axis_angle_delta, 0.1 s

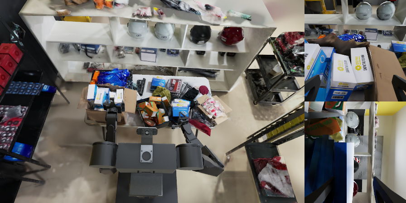R 438 -254 181, 95 31 -4, 4 2 100, 51. L 441 241 366, 94 3 -34, 3 -100 -2, 99. Camera -174 -9 1439, 50 -1 -87, 2 -100 2

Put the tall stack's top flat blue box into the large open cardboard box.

right position: 0.3 -0.2 -0.6; rotation: 0.00 0.74 -0.67 1.3; gripper: 1.1
